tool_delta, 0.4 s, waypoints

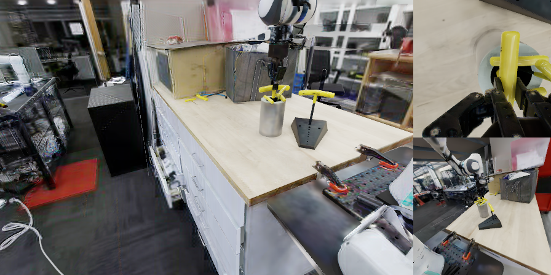R 269 240 853, -2 100 -5, 9 -5 -99, 19. Camera 445, -3 48 88, 100 6 0

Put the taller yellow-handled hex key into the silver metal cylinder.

R500500500500500500516
